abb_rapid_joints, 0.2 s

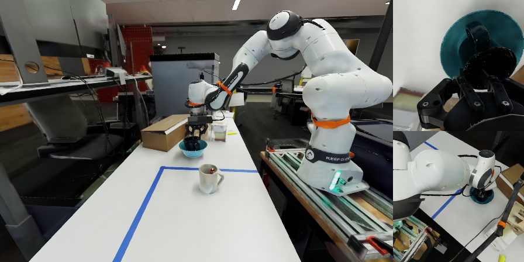R joints 95 -43 -135 -114 -59 140 86, 452 -417 103, 1 -16 -99, 100 4 0, 37. Camera 498 482 496, -5 -93 -36, -100 6 -1
MoveAbsJ [94.9,-42.6,-135.2,-114.1,-59.3,139.7,85.8], vmax, fine, tool0;
g_MoveTo 37.4;

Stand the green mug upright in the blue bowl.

MoveAbsJ [90.5,-36.6,-129.6,-117.6,-53.5,137.0,82.5], vmax, fine, tool0;
g_MoveTo 40.3;
